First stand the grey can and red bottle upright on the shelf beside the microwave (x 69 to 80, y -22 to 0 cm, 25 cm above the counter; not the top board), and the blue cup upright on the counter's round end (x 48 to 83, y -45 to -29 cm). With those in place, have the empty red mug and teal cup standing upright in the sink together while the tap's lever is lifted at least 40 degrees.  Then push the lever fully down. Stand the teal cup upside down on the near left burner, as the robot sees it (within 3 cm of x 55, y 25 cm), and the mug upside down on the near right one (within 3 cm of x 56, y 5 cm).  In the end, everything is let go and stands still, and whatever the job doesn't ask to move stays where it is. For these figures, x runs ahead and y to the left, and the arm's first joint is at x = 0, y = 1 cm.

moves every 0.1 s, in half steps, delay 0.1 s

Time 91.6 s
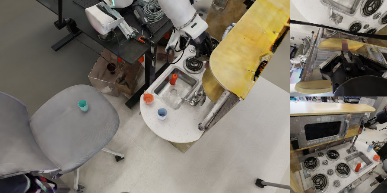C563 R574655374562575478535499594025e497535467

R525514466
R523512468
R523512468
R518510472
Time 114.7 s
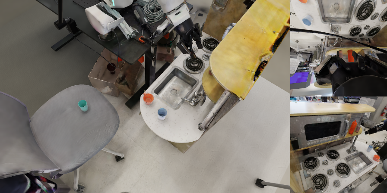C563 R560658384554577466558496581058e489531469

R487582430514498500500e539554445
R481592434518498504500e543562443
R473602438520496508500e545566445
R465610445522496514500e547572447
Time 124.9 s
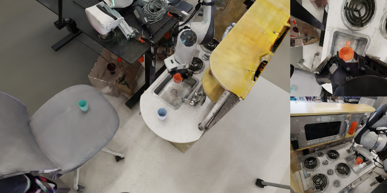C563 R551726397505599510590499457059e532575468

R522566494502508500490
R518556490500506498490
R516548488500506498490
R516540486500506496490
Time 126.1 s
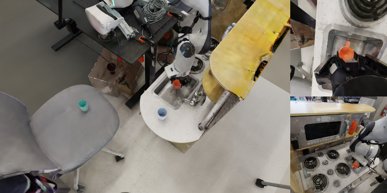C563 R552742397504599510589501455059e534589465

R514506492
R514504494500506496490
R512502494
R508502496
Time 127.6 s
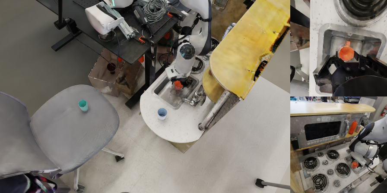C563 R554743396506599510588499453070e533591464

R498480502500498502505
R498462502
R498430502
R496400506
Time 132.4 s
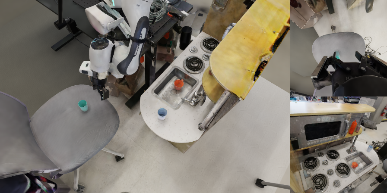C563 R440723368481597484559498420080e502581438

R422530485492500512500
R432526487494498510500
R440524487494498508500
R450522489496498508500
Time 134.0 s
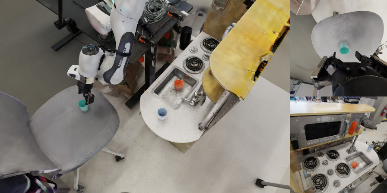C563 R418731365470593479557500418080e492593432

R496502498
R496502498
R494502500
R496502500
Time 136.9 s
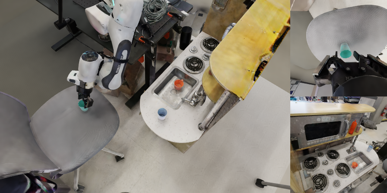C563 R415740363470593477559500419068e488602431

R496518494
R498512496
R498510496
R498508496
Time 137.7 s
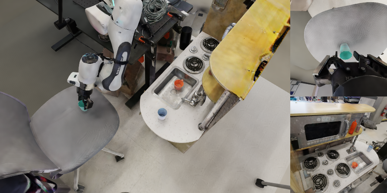C563 R415742362470593478558499419068e487605431

hold
hold
hold
hold
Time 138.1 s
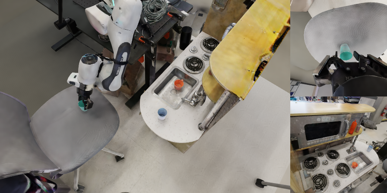C563 R415742362470593478558499418068e487605431

hold
hold
hold
R502500502500500500460
R502500502500500500460
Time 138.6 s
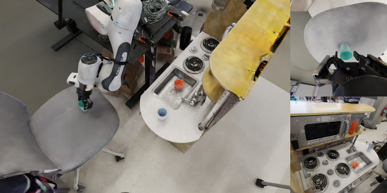C563 R414742362470593478558499418066e487605431

R502498502500500500460
R502498502500500500460
R502500502500500500460
R502500502500500500460
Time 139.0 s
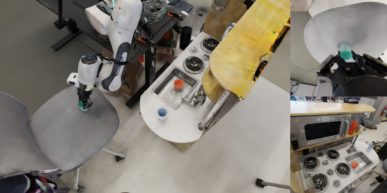C563 R414742362470593478558499419049e487605431

R502500502500500500460
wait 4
R504482506500496500490
R506464508
R522434510500486500490
R540406511500480500490
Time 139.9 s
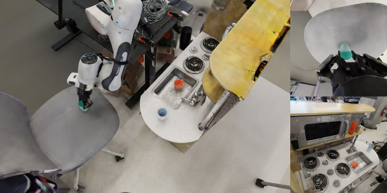C563 R415742362470593478559500420049e487604431

R566404505500472498490
R588410504500466498490
R594424504500466498490
R594434506500464498490
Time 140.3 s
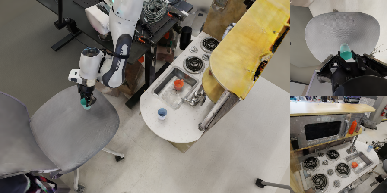C563 R423732360474593474570500428049e489594431

R592440506502464500490
R586446506502464500490
R586446504502464502490
R588446504502464502490
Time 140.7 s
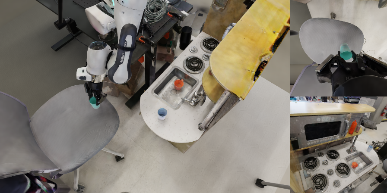C563 R437726359480593470582499443049e493585434

R586448504502464502490
R588448504502464500490
R590448504500464498490
R588448502500464498490
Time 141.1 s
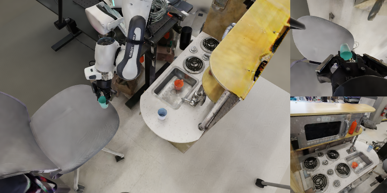C563 R450721357484593467591501458049e497579437

R590450504502464496490
R592452506502464496490
R596454510502464498490
R596460514502462498490
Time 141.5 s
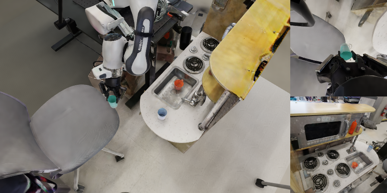C563 R463716356491593465597500475049e502574440

R598464518502462498490
R598466520502464498490
R570470517502474498490
R570474519502474498490
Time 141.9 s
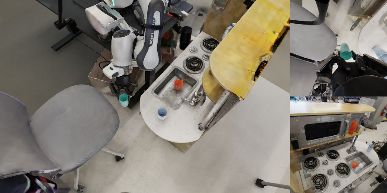C563 R478713357497593464600500492049e505571444

R574476521502474498490
R586478526502470500490
R566480521502476500490
R570482525502476500490
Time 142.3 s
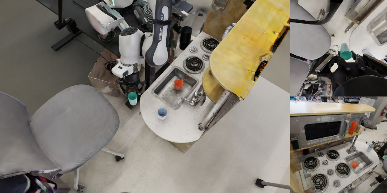C563 R489712358502594465600499503049e508569446

R571486529502476500490
R581488533502474500490
R562486527500480500490
R565488529500480500490
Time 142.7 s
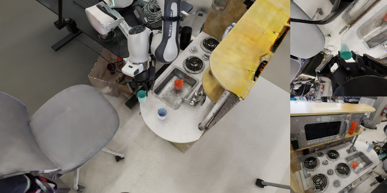C563 R501712362505594466599499514049e512568449

R567490531500480500490
R577494537500478500490
R559490529498484500490
R563492529498484500490
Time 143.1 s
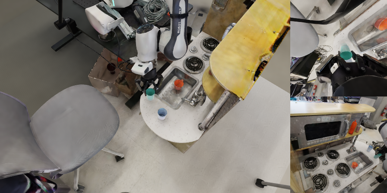C563 R512713366509594468597499524049e515568452

R565494529498484500490
R575496531498482500490
R558494523498486502490
R562498523498484502490
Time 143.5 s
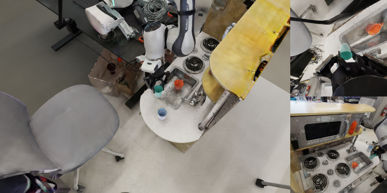C563 R522715371512594469595498532049e519568455

R566504521496484502490
R574508521496482502490
R556506513496486502490
R542534505496490504490
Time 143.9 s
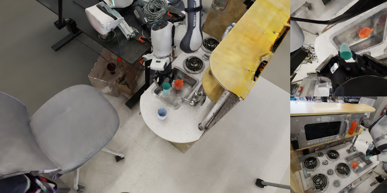C563 R533716376516594471592497539049e522568458

R526558498494492504490
R520576494494494504490
R514570490494496504490
R510564486496496504490
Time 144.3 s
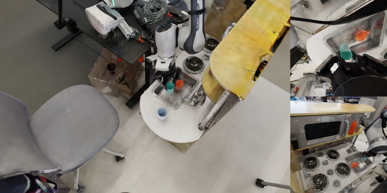C563 R538722379517594472590497543049e524573458

R508554482496496504490
R506546480494498502490
R504538480
R504532482
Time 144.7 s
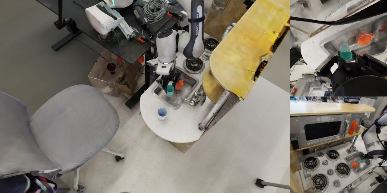C563 R539730380516595472590498544049e527581458

R504526480
R504524482
R504522482
R502522484
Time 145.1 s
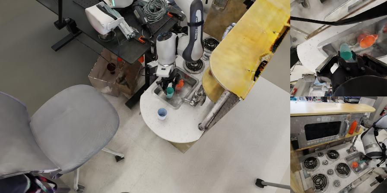C563 R539734379516595471590498543049e527585457

R502518484
R502512484
R502506484
R502502484
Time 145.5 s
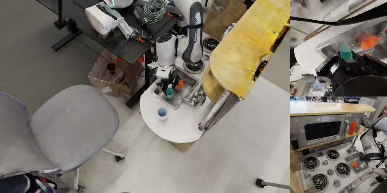C563 R539737379516595471590498543049e528587457

R500502486
R500502488
R500502490
R500502492
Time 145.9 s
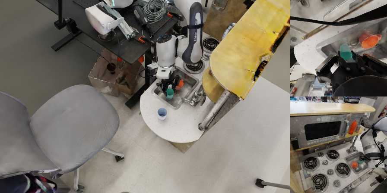C563 R539737378516594470590499544049e528588457

R500502496
hold
hold
hold
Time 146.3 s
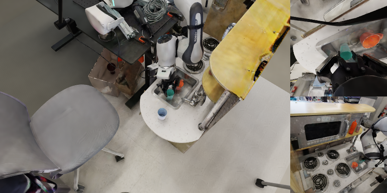C563 R539737377516594469590499544049e528589457

hold
R498502502500500500521
R498502502500500500521
R498502502502500500521
R500500500502500500514
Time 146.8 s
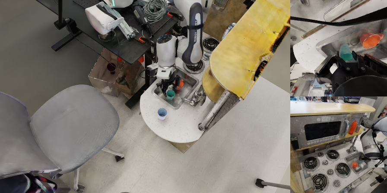C563 R539737377516594469590499544060e528589457

R502478498500500500505
R504460498
R500430496500496498500
R496402496498490498500
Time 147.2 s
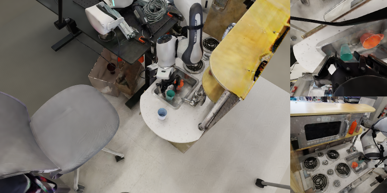C563 R539737377516594469590500544070e528588457

R486402496496476496500
R478414498496462494500
R474438502494454490500
R472458504492452488500
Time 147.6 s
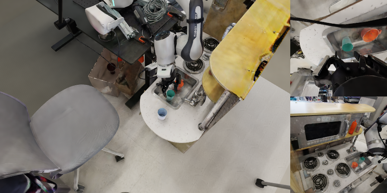C563 R539727372521592468583501555070e527582458

R488470506486456482500
R504476508480460476500
R526478512476468472500
R534478515476478472500
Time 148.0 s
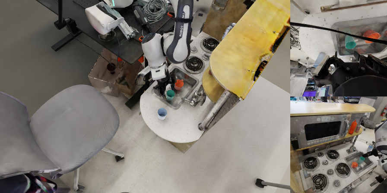C563 R538724369537587466569499573070e526579457

R532480517478484476500
R528484516482490480500
R522486516486494484500
R516488516490496486500
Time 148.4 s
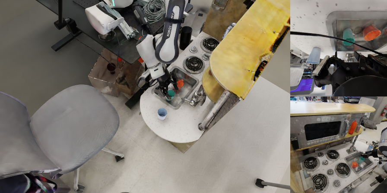C563 R543723369550577461562500578070e525579457

R514490516492498486500
R514492516492498488500
R514494516492498488500
R508494516494498492500
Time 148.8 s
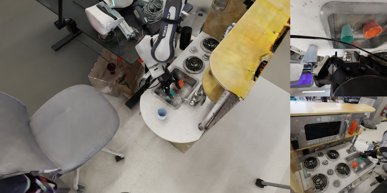C563 R547722369556571457561500579070e525579457

R502494516498500494500
R498494516
R498494516
R496494516
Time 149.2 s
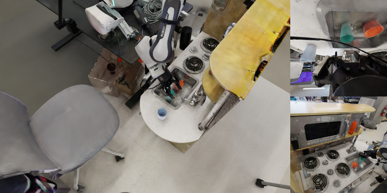C563 R548723369558569456561500580070e526580457

R496494516
R496494514
R498492510
R500490506
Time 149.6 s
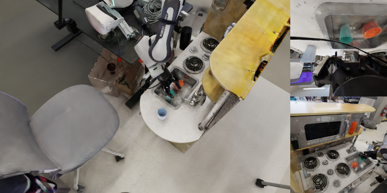C563 R547723371558569457561499579070e526579457

R502488504
R502488502
R502492500
hold
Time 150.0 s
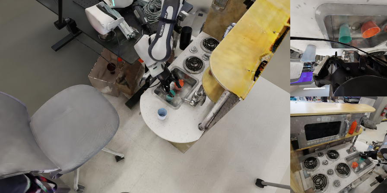C563 R547722371558569456561499579070e526578457

hold
R500504500
R500504500
R500504500
R500504500
R500504500
R498504498
R498504498
R498504498
R498504498
R498504498
R498504498
R502512494500500502460
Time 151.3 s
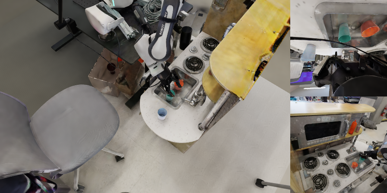C563 R547721371558569456561499579070e525578457

R506522490500500502460
R514536484500500500460
R518546480500500500460
R518546478500500502460
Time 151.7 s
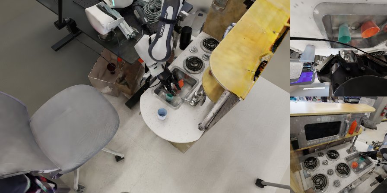C563 R548723371559568457560498580041e525579457

R518544474500500502464
R518536472500502502474
R518530472500502502484
R518526474500504502494
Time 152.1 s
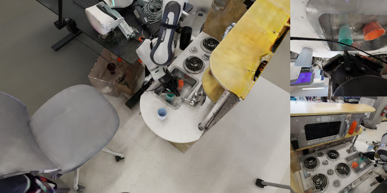C563 R550727370559568457559499580003e526584456

R518522476
R518518476e494526488
R518516476e492524488
R516514476
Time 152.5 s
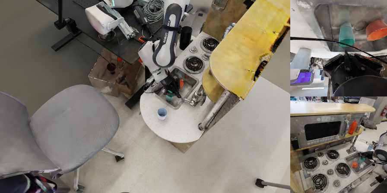C563 R552729368559568457560500580000e526586455

R510512480
R506512486
R506512490
R506510490
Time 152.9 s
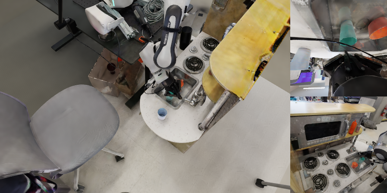C563 R553730366558568456561499580000e525587454

R506510492
R506508492
R506506494
R502502496
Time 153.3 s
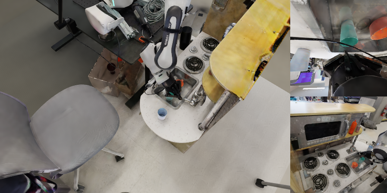C563 R554731365558569456561500580000e525588454

hold
hold
hold
hold
